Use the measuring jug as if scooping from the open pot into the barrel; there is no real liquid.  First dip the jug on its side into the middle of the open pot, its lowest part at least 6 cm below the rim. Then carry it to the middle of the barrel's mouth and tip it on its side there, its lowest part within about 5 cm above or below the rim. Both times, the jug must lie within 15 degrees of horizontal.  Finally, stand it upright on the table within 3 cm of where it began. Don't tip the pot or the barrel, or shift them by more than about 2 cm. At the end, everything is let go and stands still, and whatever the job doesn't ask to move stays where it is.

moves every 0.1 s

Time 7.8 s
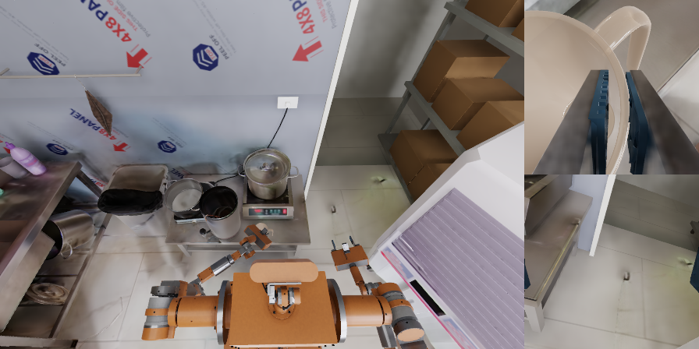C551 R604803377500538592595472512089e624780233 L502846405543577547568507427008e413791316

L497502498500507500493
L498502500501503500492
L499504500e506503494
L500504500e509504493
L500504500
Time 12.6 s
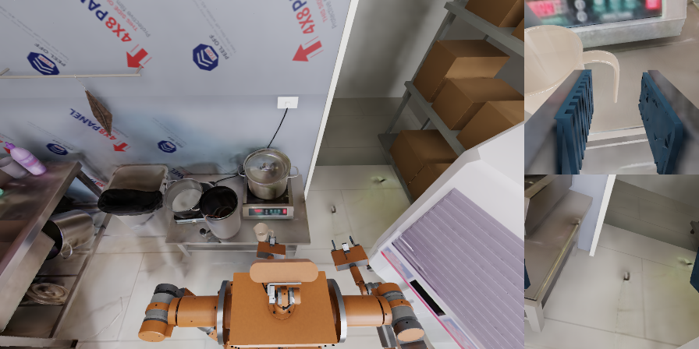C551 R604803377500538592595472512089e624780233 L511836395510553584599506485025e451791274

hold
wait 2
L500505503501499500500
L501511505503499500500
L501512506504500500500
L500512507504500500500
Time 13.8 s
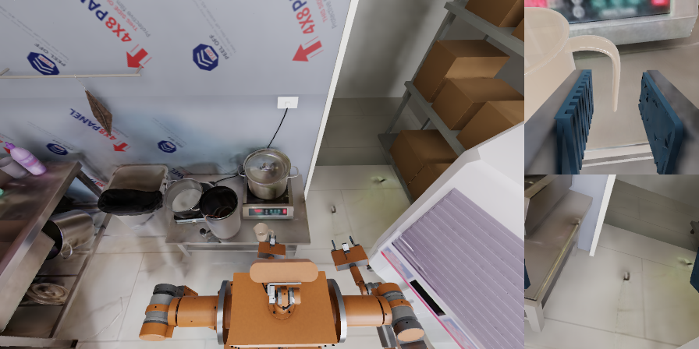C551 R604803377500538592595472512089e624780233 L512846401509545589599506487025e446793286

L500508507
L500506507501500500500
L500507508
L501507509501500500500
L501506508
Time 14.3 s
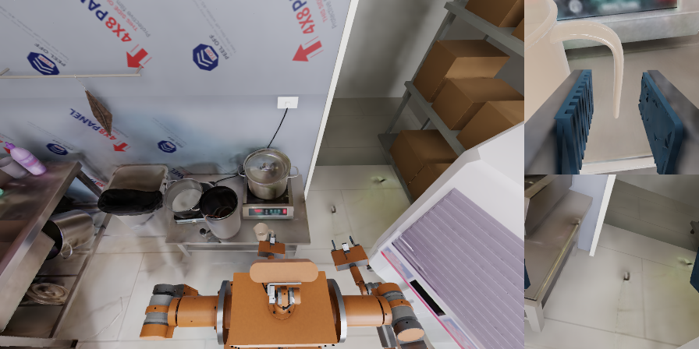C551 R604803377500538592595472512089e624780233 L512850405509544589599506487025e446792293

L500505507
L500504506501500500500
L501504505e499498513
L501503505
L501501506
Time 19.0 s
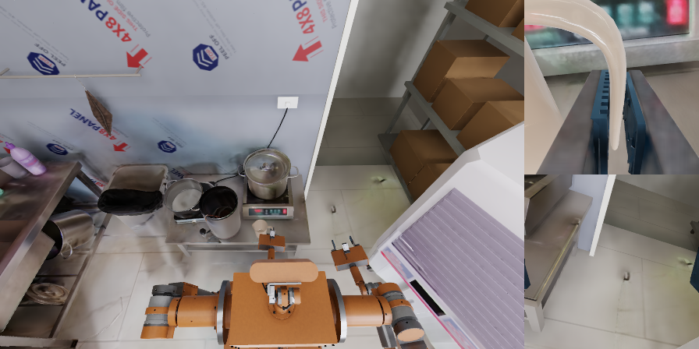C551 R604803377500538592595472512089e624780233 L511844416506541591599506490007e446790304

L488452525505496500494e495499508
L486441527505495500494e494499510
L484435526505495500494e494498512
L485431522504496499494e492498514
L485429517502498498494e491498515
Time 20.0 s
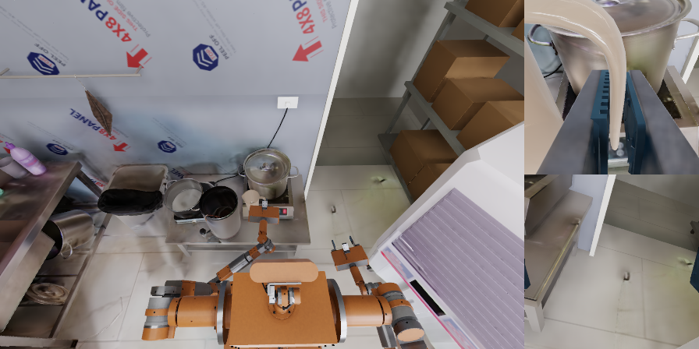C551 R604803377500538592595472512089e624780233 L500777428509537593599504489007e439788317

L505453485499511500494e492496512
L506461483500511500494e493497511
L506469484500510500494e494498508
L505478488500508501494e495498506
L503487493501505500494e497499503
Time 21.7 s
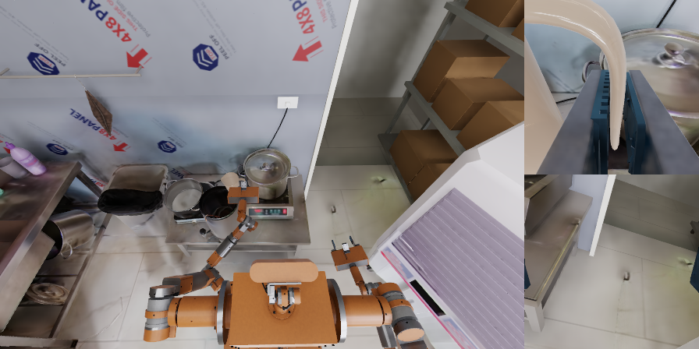C551 R604803377500538592595472512089e624780233 L467758450497535594600499504007e430781332

L399493553502477493494e488486522
L395491547503478492494e487485522
L397492537503479491494e488485521
L406495526502481491494e490486518
L415495519502483491494e491486517
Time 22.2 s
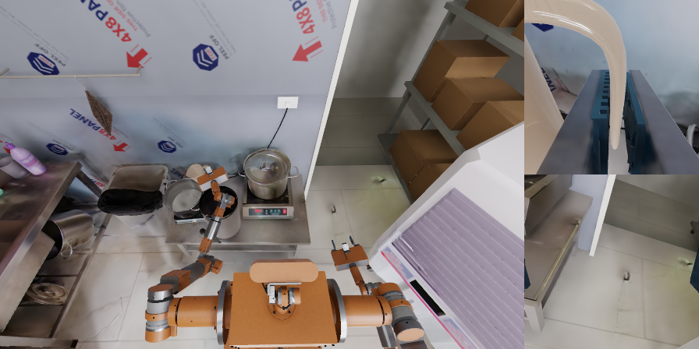C551 R604803377500538592595472512089e624780233 L414755472467534588589482541007e425774342

L432497512503486492494e493488513
L449500506502489494494e495492509
L470500503501494497494e497495505
L490499501e499498502
hold
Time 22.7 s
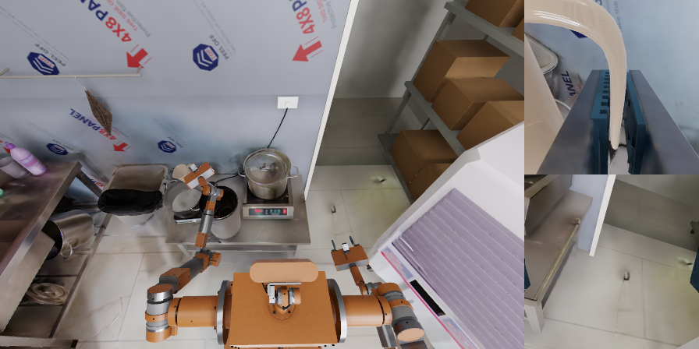C551 R604803377500538592595472512089e624780233 L396755475458535584582475552007e422771346

hold
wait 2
L498505503500500498494e498499501
L493517510499500494494e494497503
L485533516499499489494e488495505
L476547520499498483494e483494506
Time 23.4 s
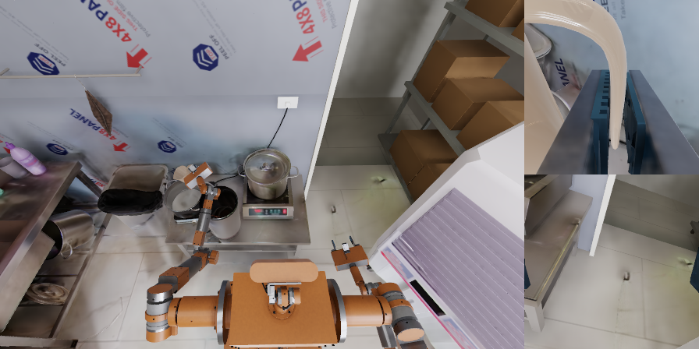C551 R604803377500538592595472512089e624780233 L392765480463541583577465552007e419769348

L467558520499496478494e479491508
L459564516500493473494e476489509
L455568510500489469494e473487510
L451568503502485465494e472485509
L450560498504483464494e473485508
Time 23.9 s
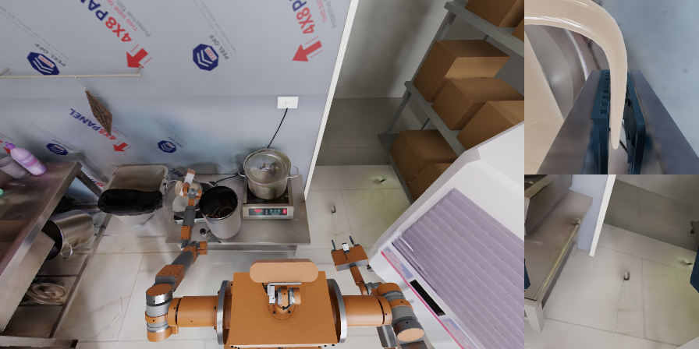C551 R604803377500538592595472512089e624780233 L370801487477558578534429562007e406763353

L450553492505480465494e473484507
L455546487506478467494e476486506
L461538485506479470494e479487504
L467529486506481475494e482488504
L476520489504486482494e487490503
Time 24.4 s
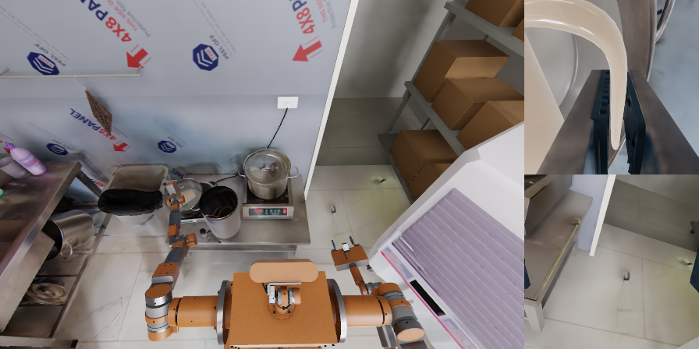C551 R604803377500538592595472512089e624780233 L349823481483562577468423555007e395757355

L486511493502492489494e491494502
L494503497501497496494e497498500
hold
hold
hold
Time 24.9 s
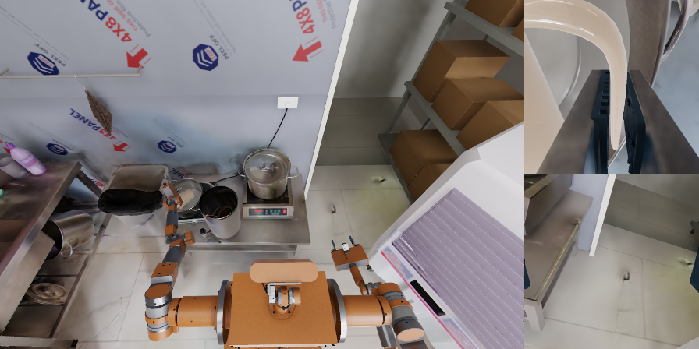C551 R604803377500538592595472512089e624780233 L346824480483562577460424552007e393755356

hold
L502498501499502503494e502501500
L505491504497507509494e504503499
L511483507495513517494e506505498
L516474509493518524494e509509497
L522467510492521530494e510510496
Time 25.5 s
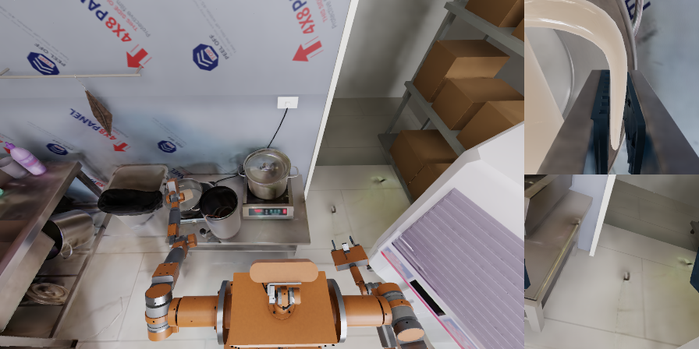C551 R604803377500538592595472512089e624780233 L351814483481563576498423563007e396758355

L527459509491523535494e512512495
L533454507490523537494e513512494
L536448504491522538494e514512494
L539445499492520538494e515513493
L540442494493517536494e514512493
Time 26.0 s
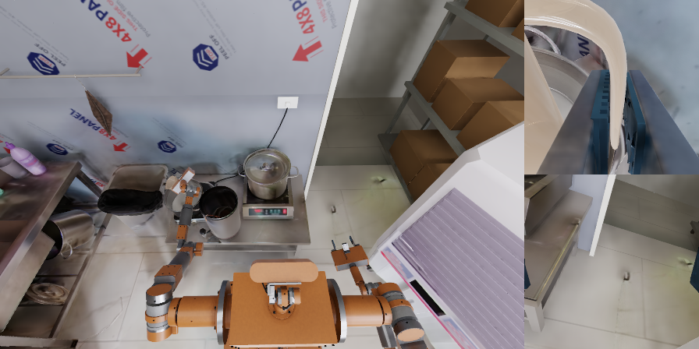C551 R604803377500538592595472512089e624780233 L369786484468556576570460559007e403764352

L540444490495514533494e513511493
L535450487496511527494e512510493
L530459486497508522494e511508495
L523470488499505516494e508506495
L514482492499503508494e504503497
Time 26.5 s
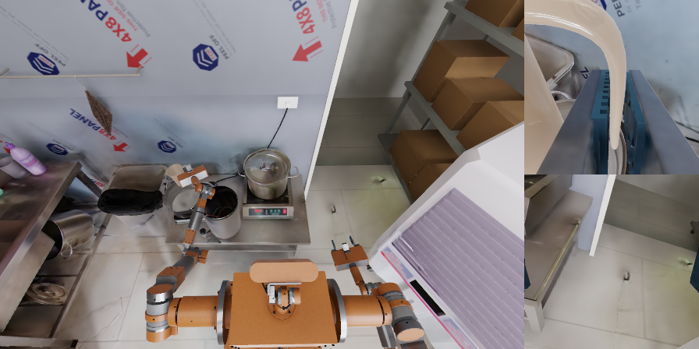C551 R604803377500538592595472512089e624780233 L385764477458544580588498547007e408768349

L505495497e502501499
hold
hold
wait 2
L507499498500501501494e501502498
L526495492501504503494e502507493
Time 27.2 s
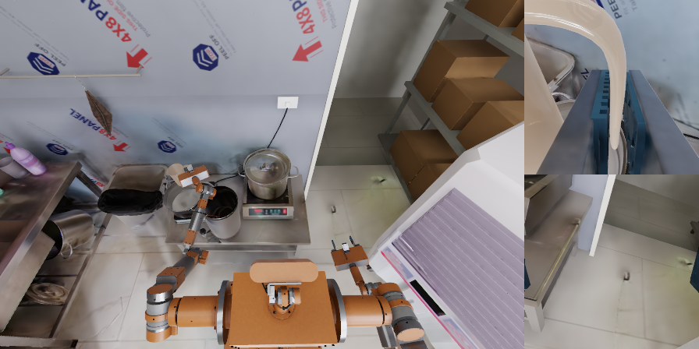C551 R604803377500538592595472512089e624780233 L389762476459543581589500545007e408769347

L551492482502508504494e503513487
L572492472502511504494e504518481
L584494461501514503494e505520478
L590497450501516501494e505521475
L583501445501515498494e505520474
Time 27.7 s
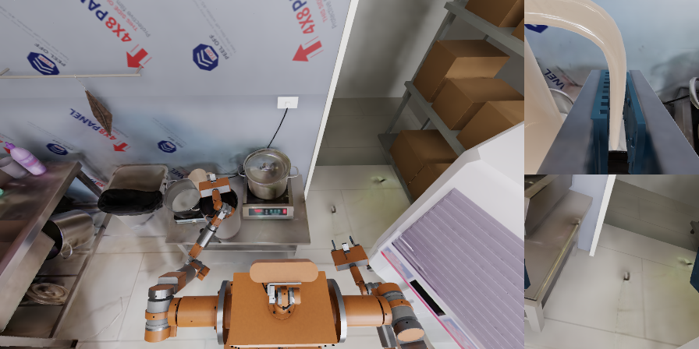C551 R604803377500538592595472512089e624780233 L429759455477538589597503523007e410778338

L572503445500514497494e505518476
L553503454499511497494e504513481
L531503471499507498494e503508488
L511501489500503499494e501503495
L502501498
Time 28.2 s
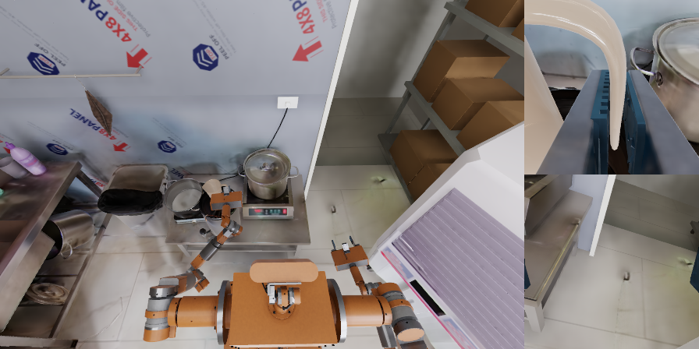C551 R604803377500538592595472512089e624780233 L448760437491540591600500510007e412784330

hold
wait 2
L500499501500499496494e502501499
L501498502501498487494e508504494
L501497504503496475494e515508486
L499496505505494465494e521511480
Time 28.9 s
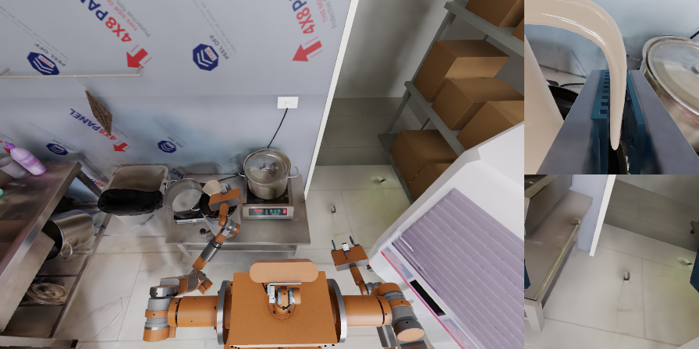C551 R604803377500538592595472512089e624780233 L448758439498538592595472514007e417786326

L492494504506492458494e526512476
L484494502506490454494e529510474
L475493500506488453494e531509472
L468495496506487455494e531507473
L464497493507486458494e529505473
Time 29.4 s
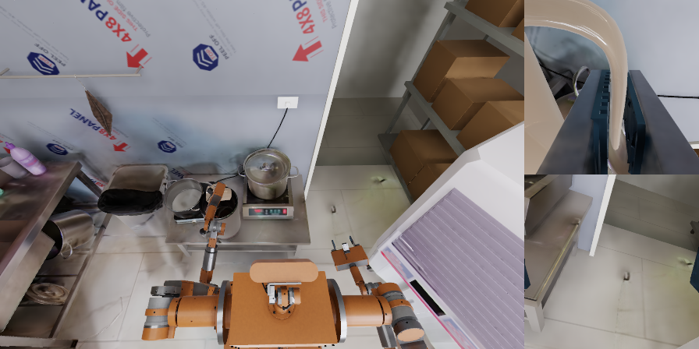C551 R604803377500538592595472512089e624780233 L435753440506524597536409520007e431790312

L464500491507487465494e525503476
L470501491505491475494e519501482
L481502493503495485494e511500490
L493501497501497494494e504500495
hold
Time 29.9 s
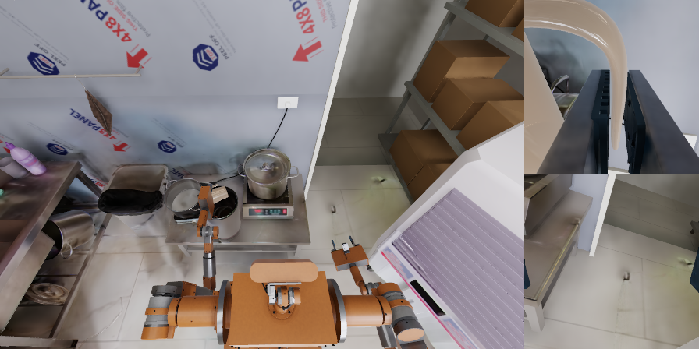C551 R604803377500538592595472512089e624780233 L424753437501517599501401517007e438791305

hold
hold
hold
L506499502500502502494e497500502
L521497506499505506494e495500506
L540494509499510511494e493498512
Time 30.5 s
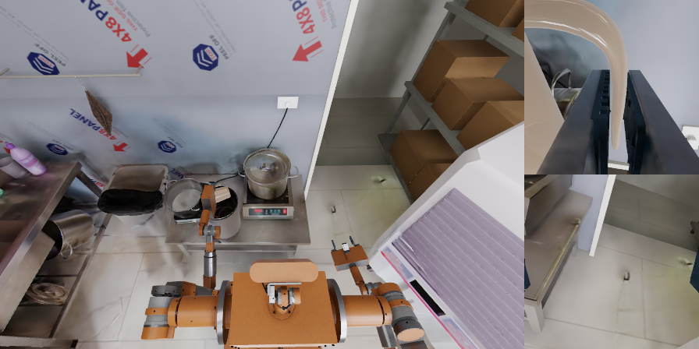C551 R604803377500538592595472512089e624780233 L431753438506518598508402518007e437791307

L558490510499515517494e490497518
L570491509499517522494e488495523
L579493504500519527494e486494526
L583497497501521531494e485492528
L581501491502521534494e484490529
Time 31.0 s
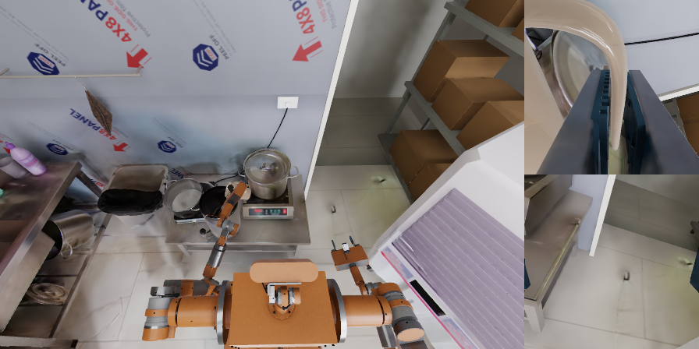C551 R604803377500538592595472512089e624780233 L473750438529527592558419505007e430788320

L576507484504521536494e484488530
L566514480505520537494e485488528
L555519478505518536494e486487527
L543521478506516534494e487487524
L531521480506513531494e489488520
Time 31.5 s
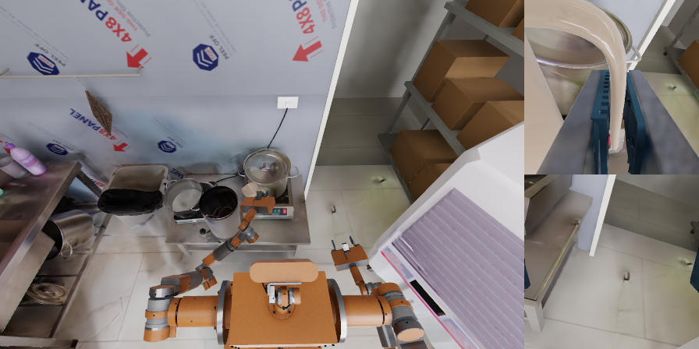C551 R604803377500538592595472512089e624780233 L503760426536541584592474473007e424781334

L522520482505511526494e491489517
L512515488504508519494e492492512
L506509493503504511494e495496506
L501503498501501503494e498499502
hold
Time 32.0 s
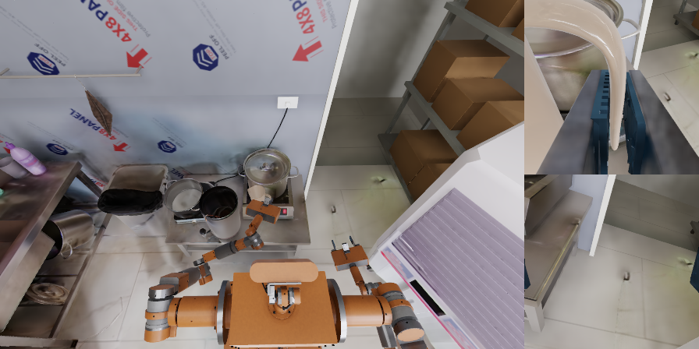C551 R604803377500538592595472512089e624780233 L508766421534545583593498463007e421778338

hold
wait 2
L500503502e501500500
L499511506500497500494e503502497
L498521510500493500494e507504494
L497532512499490500494e509506491
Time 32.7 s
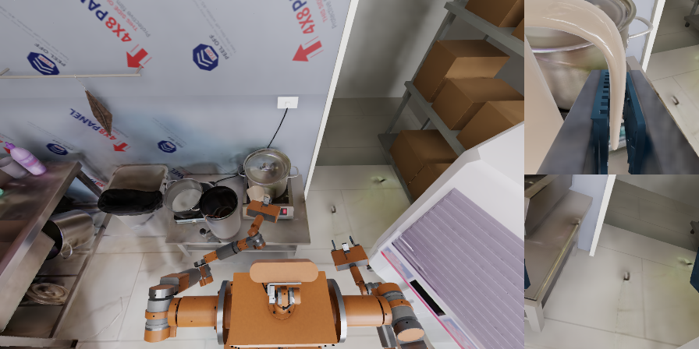C551 R604803377500538592595472512089e624780233 L507772425528544585595498470007e422780337

L496541512499489500494e510507488
L497547511500489500494e511509485
L498555509501489501494e513509483
L500559504502491501494e514510482
L501562498502493502494e514509481
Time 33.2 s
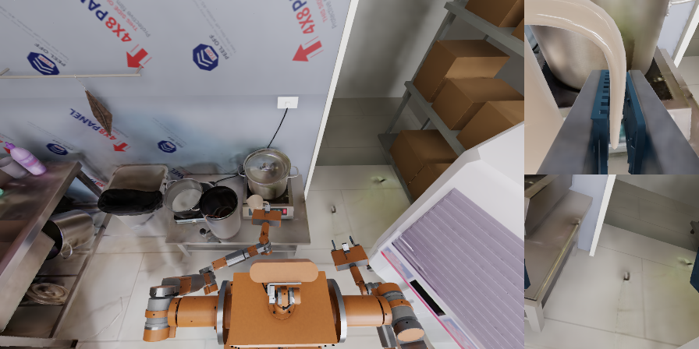C551 R604803377500538592595472512089e624780233 L506800430510542590599499489007e429784328

L503563492501494503494e516508481
L505564487501497503494e516508481
L508563481501499503494e515507480
L509561477499501503494e514506482
L510556475499503503494e513505483
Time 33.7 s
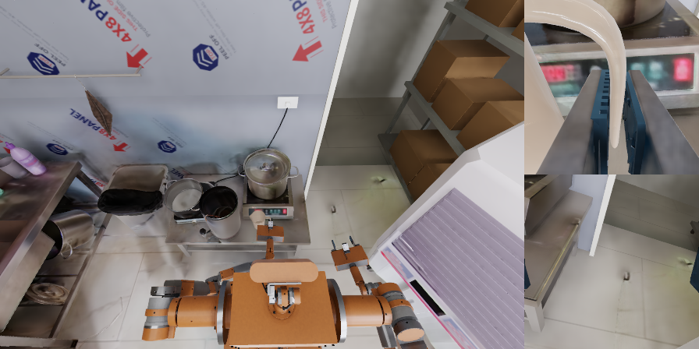C551 R604803377500538592595472512089e624780233 L509833422506540591600504492007e436788319

L508550474498503502494e510504485
L507542476498503501494e509503488
L505531482499502501494e507502492
L502518489e504501495
L501506496e501501498
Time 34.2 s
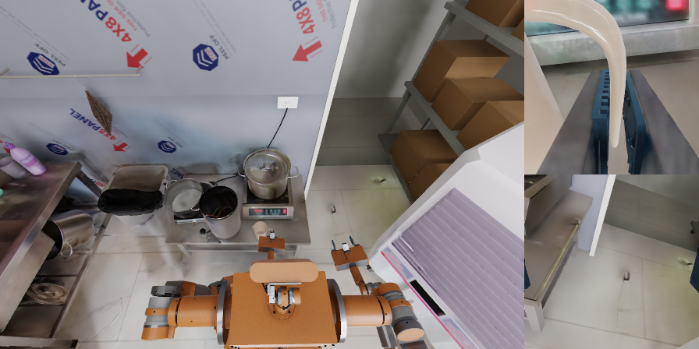C551 R604803377500538592595472512089e624780233 L511850412508542590599506488007e440789313

hold
hold
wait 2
L500502500
L500504500
L500505500
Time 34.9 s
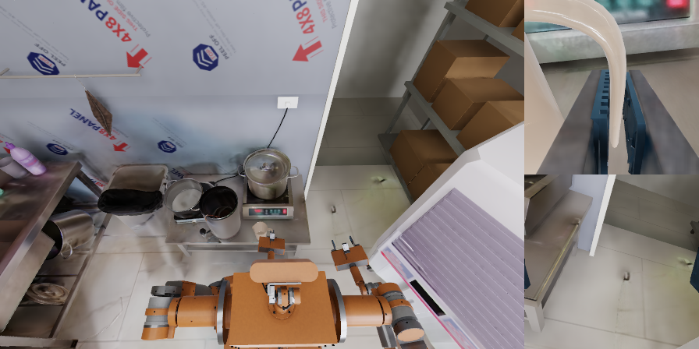C551 R604803377500538592595472512089e624780233 L511851412508542590599506489007e441789313

L500505500e507503487
L500504500e508503484
L499506498
L500504499
L500504500
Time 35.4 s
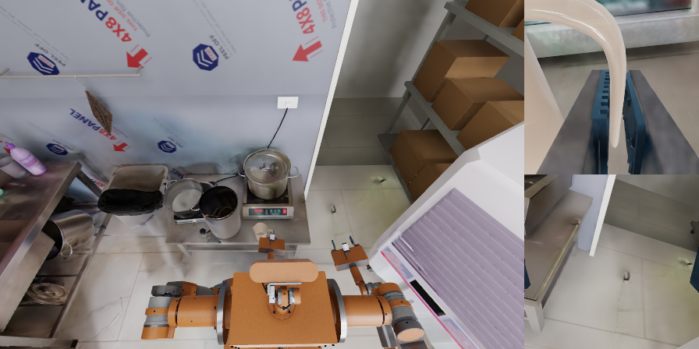C551 R604803377500538592595472512089e624780233 L512853412508542590599506488007e444789310

L500504500e506501492
L500503500e507501491
L498505499
L500504500
hold
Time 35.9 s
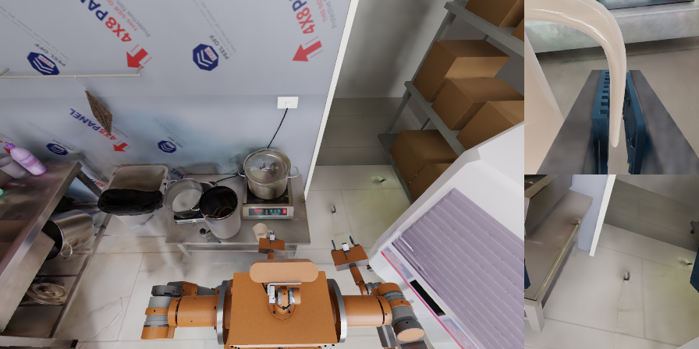C551 R604803377500538592595472512089e624780233 L511855412508542590599506488007e446789309

hold
hold
hold
L500500500499501500520
L500500500499501500520
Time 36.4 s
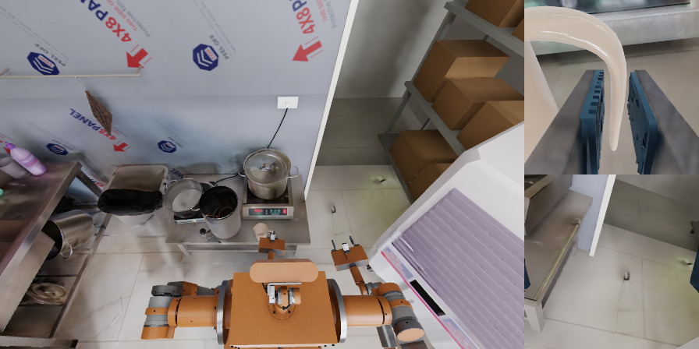C551 R604803377500538592595472512089e624780233 L512854412509542590599506487018e445789308

L500500499500500500513
hold
hold
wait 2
L500498495
L499495489
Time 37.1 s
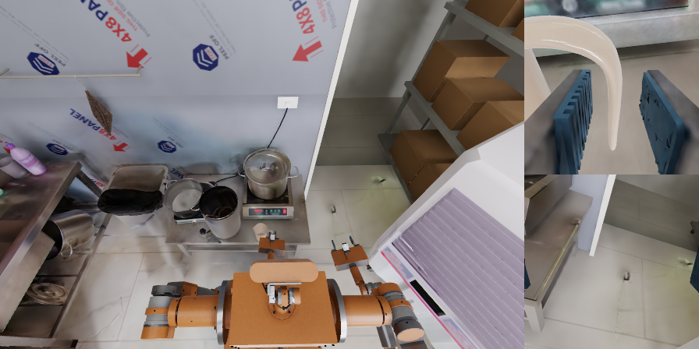C551 R604803377500538592595472512089e624780233 L512853411509542590599506487026e445790307

L499494487
L499496487
L500498492
L500495492e502503484
L499493490e501504480
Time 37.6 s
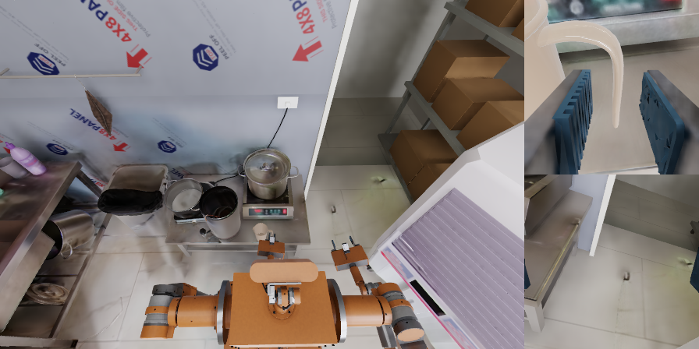C551 R604803377500538592595472512089e624780233 L511850406509542590599506487026e443792299

L498494488
L499492488
L499495492
L499495493
L500491492
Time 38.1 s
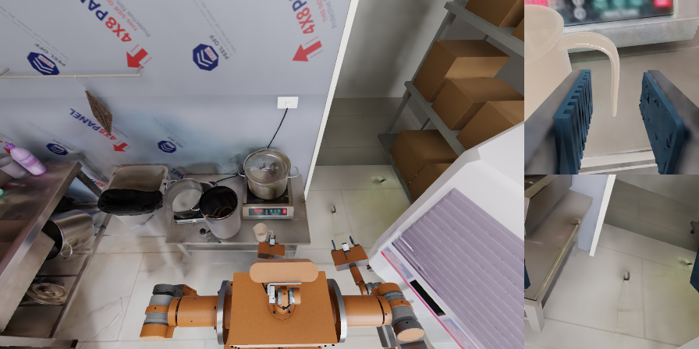C551 R604803377500538592595472512089e624780233 L511846401509542590599506487026e442794292

L500490490
L499490490
L500494494e503500487
L500498498e504500493
hold
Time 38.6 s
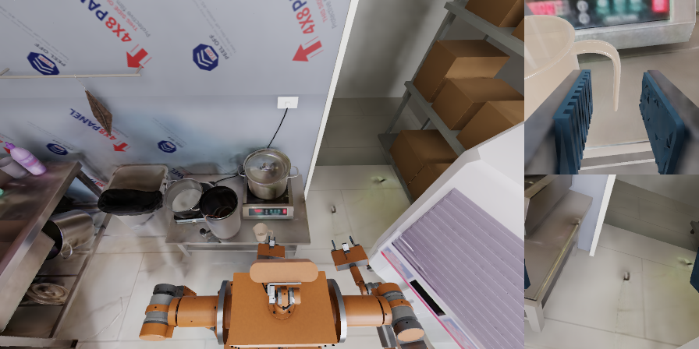C551 R604803377500538592595472512089e624780233 L510843398509542590599506488026e441794287

hold
hold
hold
hold
hold
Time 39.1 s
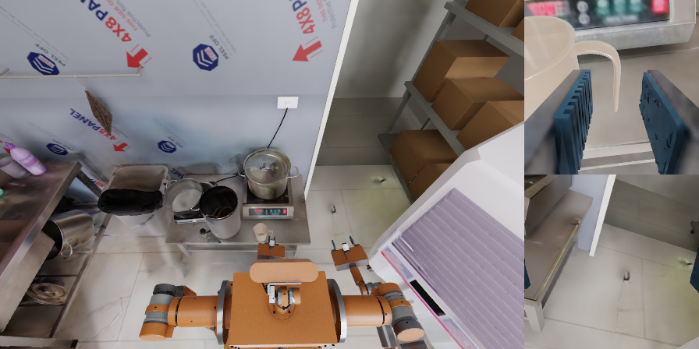C551 R604803377500538592595472512089e624780233 L510843398509542590599506488026e441794287

hold
hold
hold
hold
hold
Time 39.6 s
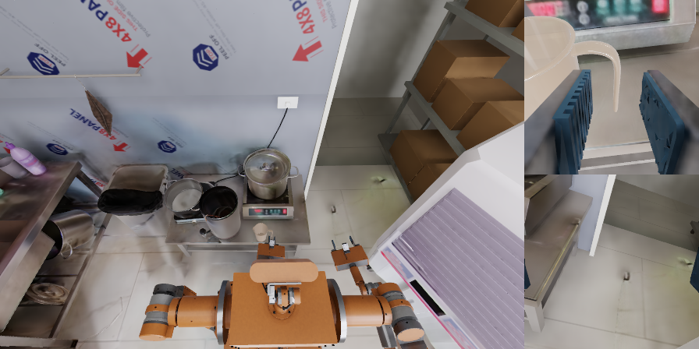C551 R604803377500538592595472512089e624780233 L510843398509542590599506488026e441794287

hold
hold
hold
hold
hold
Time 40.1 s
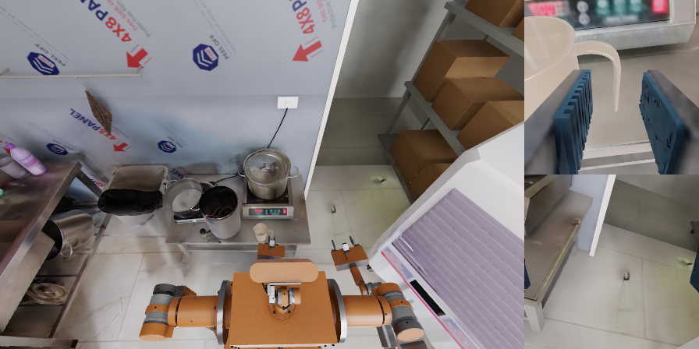C551 R604803377500538592595472512089e624780233 L510843398509542590599506488026e441794287

done
